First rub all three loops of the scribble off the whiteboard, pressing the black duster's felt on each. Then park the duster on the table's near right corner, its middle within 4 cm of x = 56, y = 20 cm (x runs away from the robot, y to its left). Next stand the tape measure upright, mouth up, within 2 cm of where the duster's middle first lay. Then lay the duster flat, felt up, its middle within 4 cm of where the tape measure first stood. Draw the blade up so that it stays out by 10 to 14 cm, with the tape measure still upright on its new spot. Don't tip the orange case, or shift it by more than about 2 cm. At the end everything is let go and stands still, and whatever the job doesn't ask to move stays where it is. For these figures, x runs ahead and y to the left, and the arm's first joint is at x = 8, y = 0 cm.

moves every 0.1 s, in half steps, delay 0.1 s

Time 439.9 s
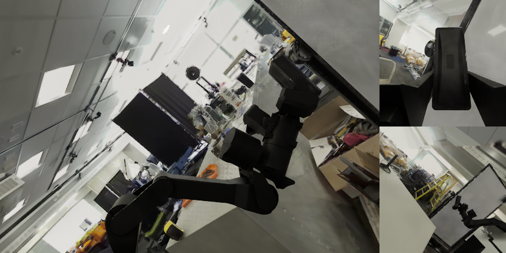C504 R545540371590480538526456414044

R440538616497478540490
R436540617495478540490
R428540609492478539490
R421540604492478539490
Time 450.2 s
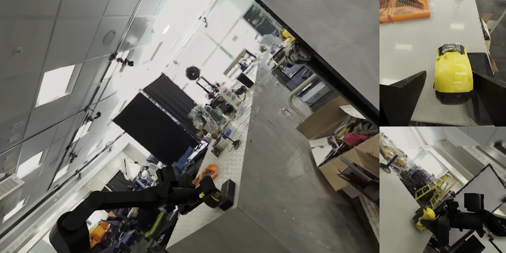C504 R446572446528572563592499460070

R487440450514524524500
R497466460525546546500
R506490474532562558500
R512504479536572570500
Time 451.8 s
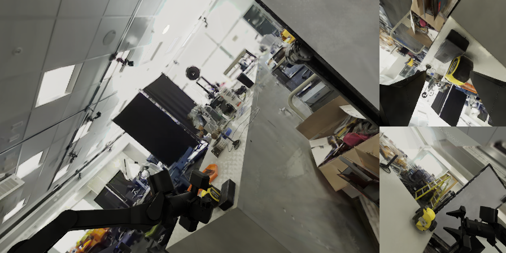C504 R452565423532557576409540508070

R503500485525536548500
R502498489519526537500
R502500489518522533500
R501500494510512518500
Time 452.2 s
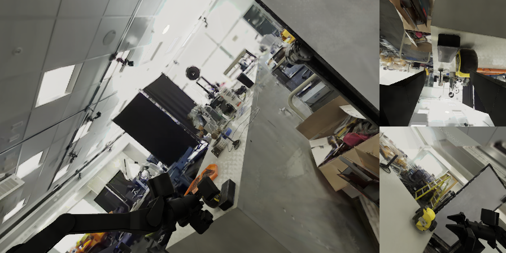C504 R453565420533555577407506536070

R500500498503504505500
hold
hold
hold
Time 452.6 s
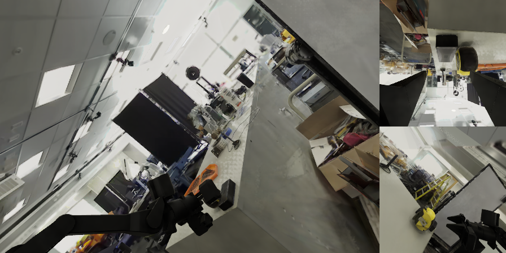C504 R452565420533554577408501539070

hold
R506510507506500499500
R512520516511500495500
R515532519517500494500
R513540520521500493500
R505540515523500493500
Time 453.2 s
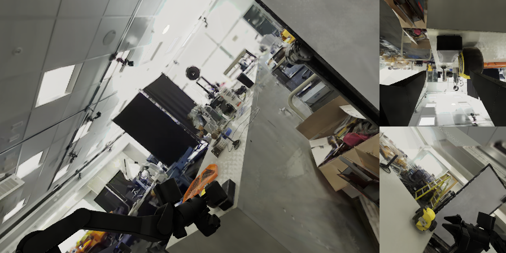C504 R455569423535546582408501539070

R502536510521500491500
R497532503521500491500
R491530498521500491500
R495526505519500494500
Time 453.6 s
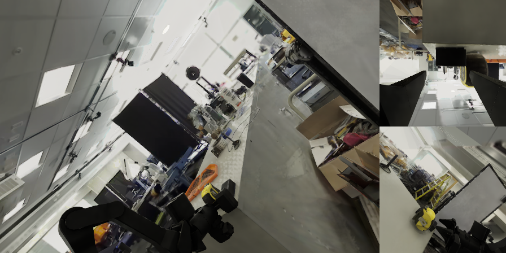C504 R455576424538531587408501540070

R501524514515498495500
R506524519511498495500
R507524521509500496500
R505514513506500499460
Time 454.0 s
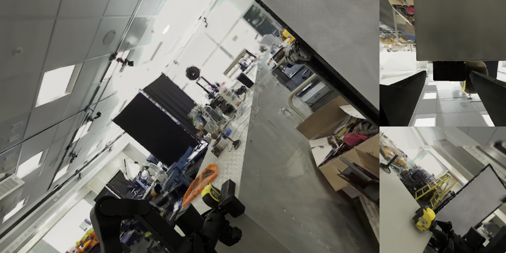C504 R456581427538520590408500539070

R501504504502500500460
R500502500500500500460
R498502500500500500460
R498500500500500500460
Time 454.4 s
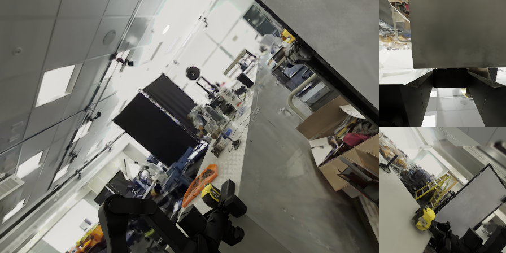C504 R456582428539518590408500539044

R500504498500500500460
hold
hold
hold
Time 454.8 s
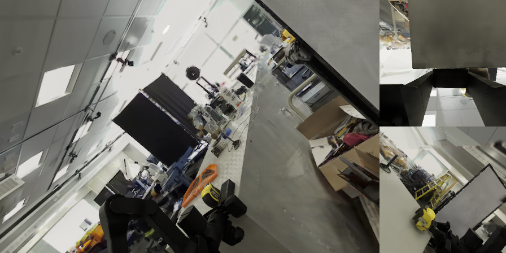C504 R456582428539518591408500539044

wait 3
R501474496
R503448493
R502420481
R498400474
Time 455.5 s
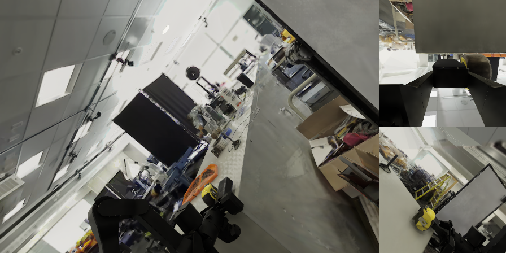C504 R457576427539519590408500540044

R480400476493494485490
R465404481487488470490
R448430508476478440490
R437452531469470417490
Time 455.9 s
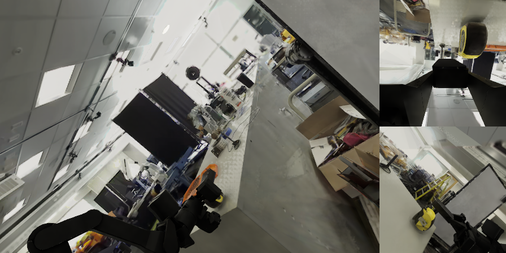C504 R452558423536519591407516533044

R432468542468466403490
R432472544470466402490
R432484544473466399490
R430494543475466399490
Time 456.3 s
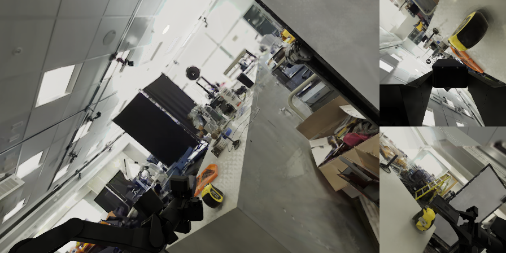C504 R439552431525520595433574502044

R429502541479466398490
R429506541481464398490
R426506537483464399490
R426508535485466399490
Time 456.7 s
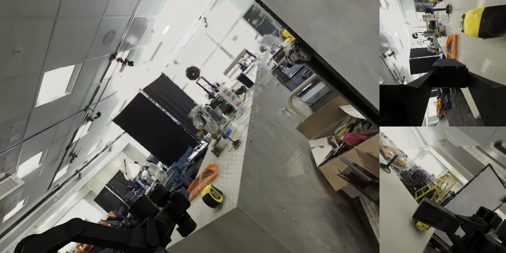C504 R425552439514521597500598478044

R424512534489466398506
R424516534493464397500
R422528534495464397500
R422534534497464398500
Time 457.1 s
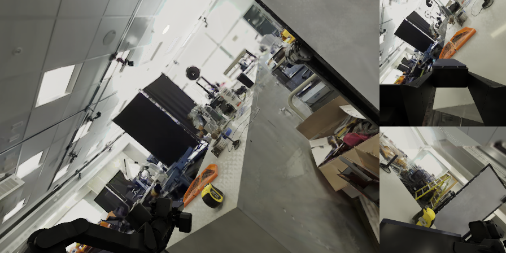C504 R409556446504523597569570481044

R427540529501466405500
R430544524503468413500
R447544518504478436500
R460542515504484454500
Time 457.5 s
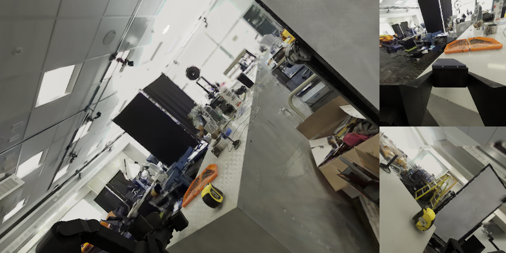C504 R394565451495524597599514502045

R482542512503492479500
R492542510503496493500
R499540506
R498538502
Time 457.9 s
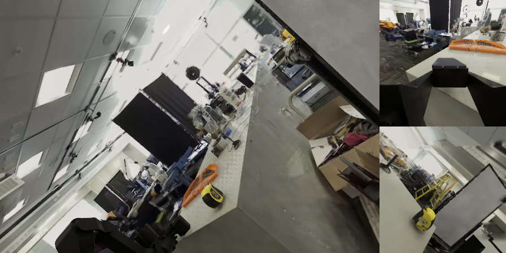C504 R391574454493522597600500507045

R500540498
R500538498
R500524498
R500510500
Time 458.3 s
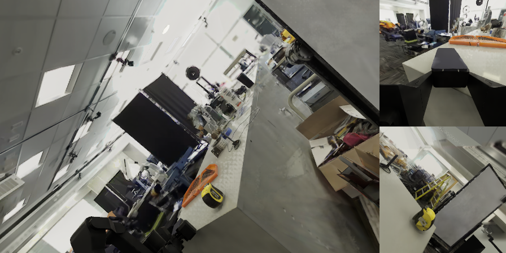C504 R391581454493522597600500507045

hold
hold
hold
R500502500498500500523
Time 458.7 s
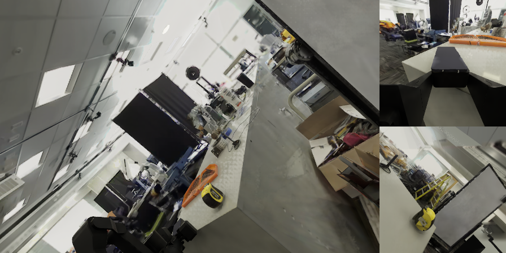C504 R391581454493522597600500507045

R500500500498500500523
R500500500500500500515
R498496500
R500496500
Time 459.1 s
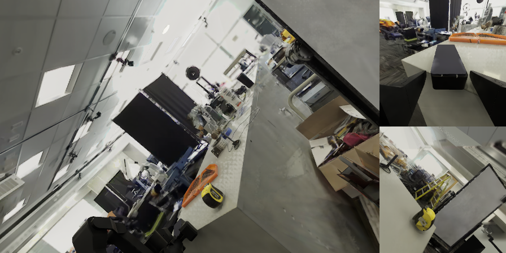C504 R391582453493523597600500507070

hold
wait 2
R502480483
R503460469
R514446454498504500500
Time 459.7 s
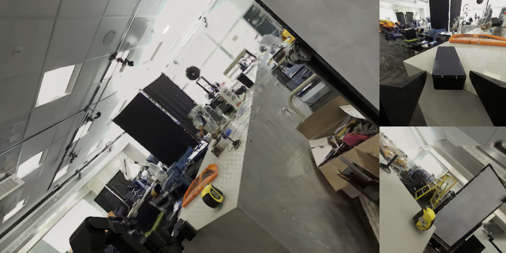C504 R391580451493523597600500507069

R526438445496506499500
R568446474492518500500
R605454509488526501500
R626458521486532501500
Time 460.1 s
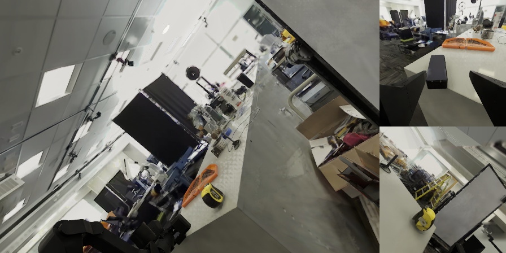C504 R400568445500527596600500499069

R629458516484532502500
R628462504484532502500
R631468491484534504500
R615478482486530503500
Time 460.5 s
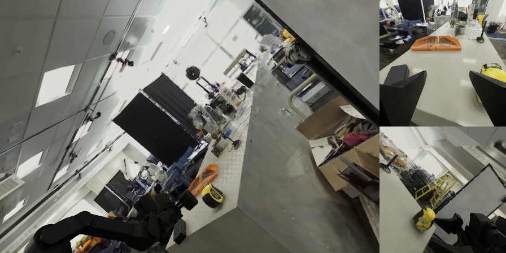C504 R426561447521537590597500477069

R600482479488526503500
R570488482492518502500
R548490487494512501500
R521496493498506500500
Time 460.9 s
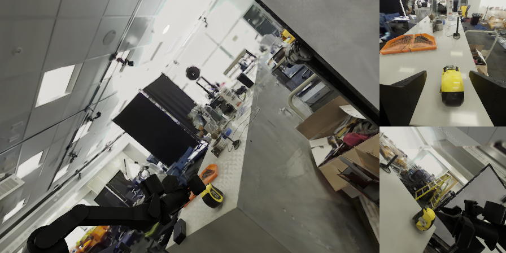C504 R444558443535544583592500461069

R506498499
hold
hold
hold
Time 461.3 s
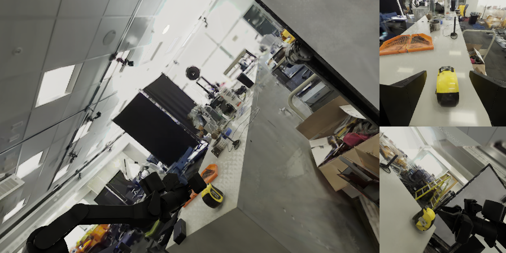C504 R446557443536545582592499460069

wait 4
R508506517500500500463
R516512533500500502463
R520516545500498500479
R521520547
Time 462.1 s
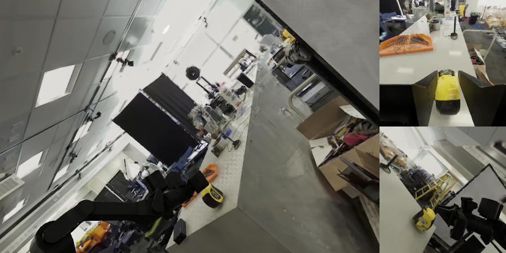C504 R448559447536545582592500460030

R516520535500500500505
R509520523
R505520515
R505520511
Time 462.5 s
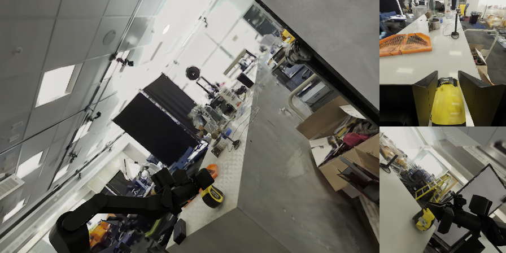C504 R451563453536545582592500460032

R501512506500500500476
R500504502500500500476
R500502500500500500487
R500502500500500500490
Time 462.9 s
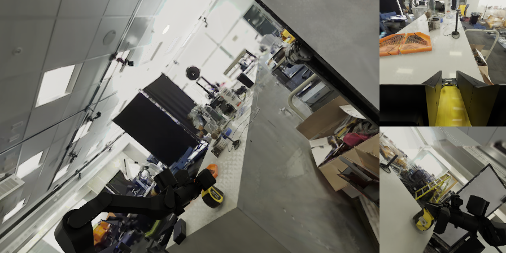C504 R451564455536544582592500460019

R500502498498500500490
R500502498498500500490
hold
hold
hold
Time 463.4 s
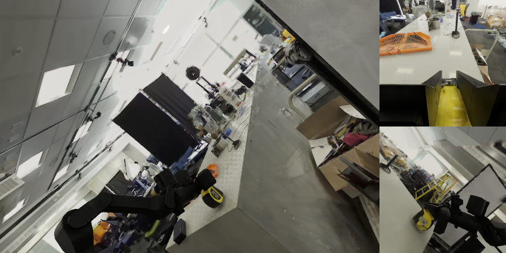C504 R451564455536545582592500460019

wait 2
R498484498
R496464499502498500490
R496448499
R496438499
R498434498
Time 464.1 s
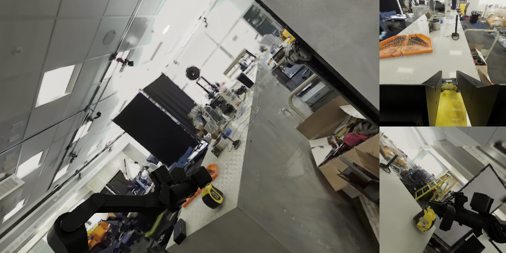C504 R450559454535546582592500460019

R496436499
R496436499
R496436499
R496434499
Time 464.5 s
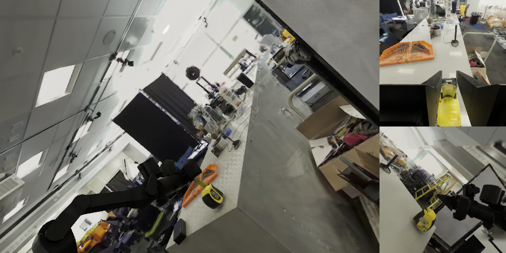C504 R450547453535545582592500461019

R494434499
R498444498
R498454498
R498474500
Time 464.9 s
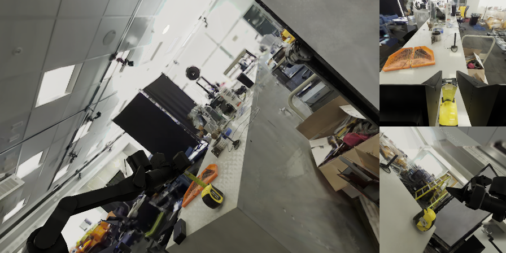C504 R449537453535545582592499461019

R498486502
R500492502
R500492502
R500494502
R500496500
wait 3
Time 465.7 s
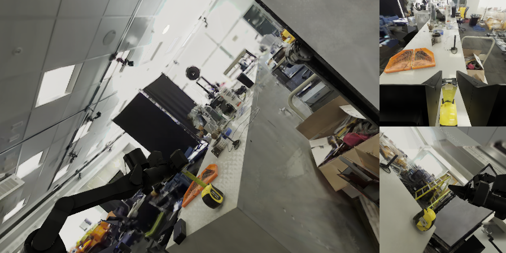C504 R449535453536545582592499460019

hold
R500498500500500500527
R500498500500500500527
R500498502500500500520
hold
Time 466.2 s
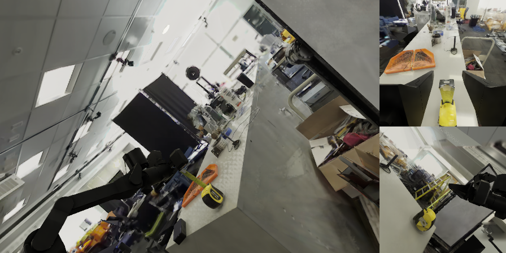C504 R449534453536544582592499460046

hold
hold
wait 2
R492496483
R486492466
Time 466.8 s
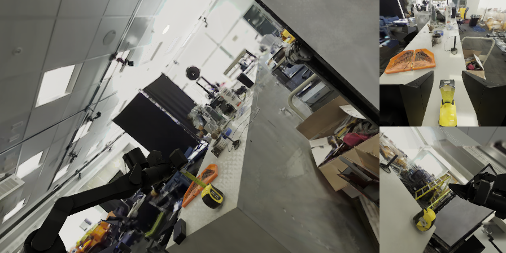C504 R448534453536544582592499461045

R476488448
R472488441
R472490439
R472494441
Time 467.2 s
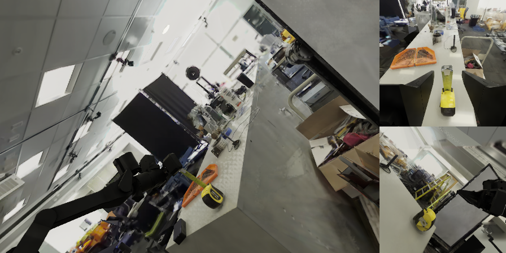C504 R444531443536544582592500460045

R479498452
R484498467
R492502483
R497500495
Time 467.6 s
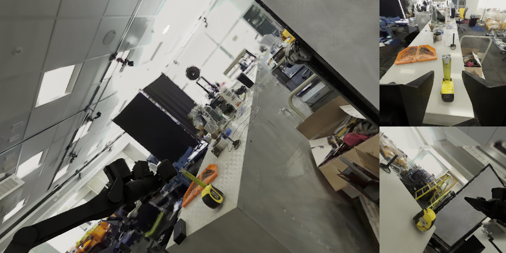C504 R440530434536544582592500460045

hold
hold
hold
hold
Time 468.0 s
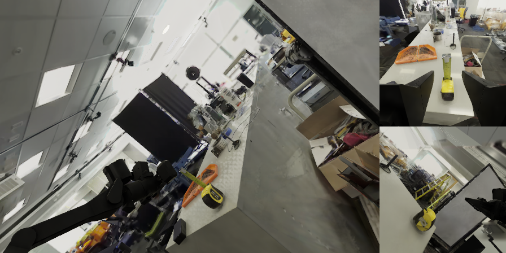C504 R440531434536544582592500460045

hold
hold
hold
hold
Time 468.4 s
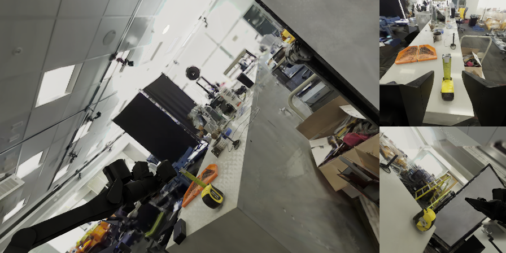C504 R440530434536544582592500460045

hold
hold
hold
hold
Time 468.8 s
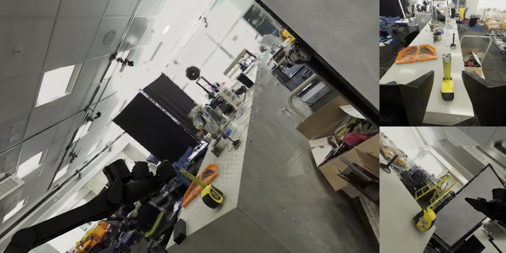C504 R440530434536544582592500460045

done
